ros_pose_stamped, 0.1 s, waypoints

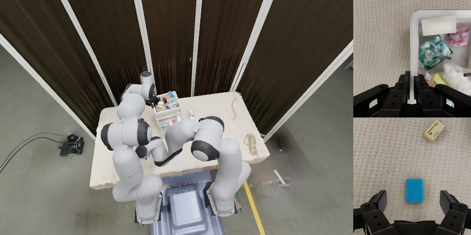R 306 252 88, 39 7 -92, 19 -98 0, 69. L 624 182 227, 0 1 -100, 25 -97 -1, 5. Camera -195 40 1248, 56 -3 -83, -8 -100 -2
right_pose: {position: {x: 0.3062, y: 0.2517, z: 0.0881}, orientation: {x: -0.974, y: -0.094, z: -0.204, w: 0.018}}
right_gripper: {position: 0.0691}
left_pose: {position: {x: 0.6237, y: 0.1820, z: 0.2272}, orientation: {x: -0.992, y: -0.125, z: -0.001, w: 0.003}}
left_gripper: {position: 0.0049}

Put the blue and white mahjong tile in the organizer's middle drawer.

right_pose: {position: {x: 0.3060, y: 0.2497, z: 0.0881}, orientation: {x: -0.974, y: -0.095, z: -0.205, w: 0.018}}
left_pose: {position: {x: 0.6227, y: 0.1815, z: 0.2268}, orientation: {x: -0.992, y: -0.126, z: 0.000, w: 0.002}}
left_gripper: {position: 0.0000}
